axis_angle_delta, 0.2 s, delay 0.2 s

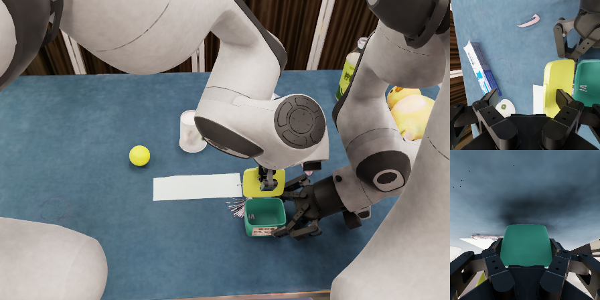R 253 -127 32, -4 79 -61, -100 -6 0, 65. L 336 -91 137, 53 3 -85, -85 -5 -53, 85. Camera -171 -2 747, 65 -1 -76, 1 -100 3

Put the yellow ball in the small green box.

right position: -0.3 -0.1 -0.5; rotation: -0.63 0.28 0.72 0.7; gripper: 8.5
left position: -2.0 0.8 2.7; rotation: -0.35 0.60 0.72 1.6; gripper: 7.8
